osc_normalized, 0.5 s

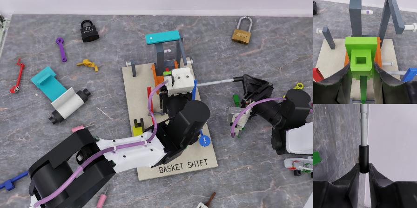R 453 -245 72, 74 63 -23, 26 5 96, 14. L 413 -24 126, 98 18 -14, 18 -98 1, 28. Camera 5 6 868, 42 1 -91, 0 -100 -1

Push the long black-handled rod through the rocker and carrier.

[-0.005, 0.045, 0.011, 0.000, 0.000, 0.000, 1.00, -0.001, 0.001, -0.002, 0.000, 0.000, 0.000, 1.00]
